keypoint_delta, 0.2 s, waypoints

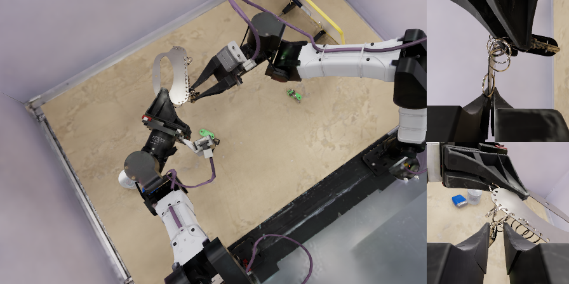R -45 577 264, -82 1 -58, -55 -32 77, 18. L -107 560 254, 37 -5 93, 6 100 2, 2. Camera 809, 0 97 24, 100 0 0

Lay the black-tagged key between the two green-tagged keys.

R501501502489497514503504497 L500502501501495500502504500
